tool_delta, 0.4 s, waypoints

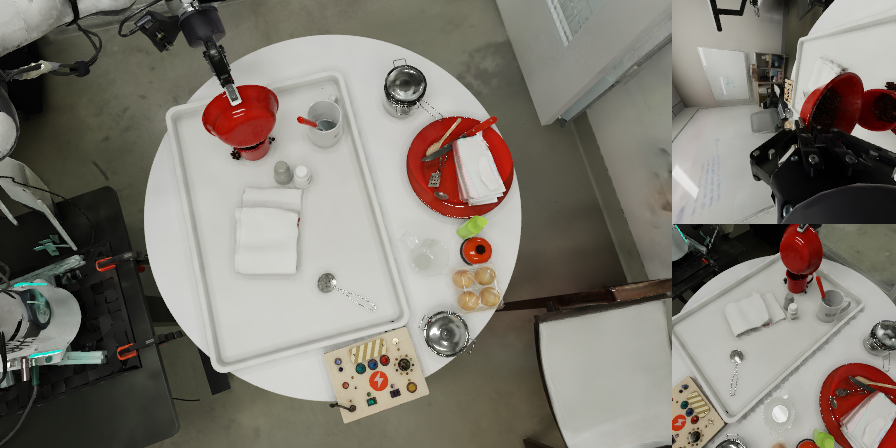R -198 781 413, 39 36 -85, -15 93 32, 7. Camera 1032, 0 98 21, 100 0 0

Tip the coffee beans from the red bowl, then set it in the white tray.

R521455549471499496493
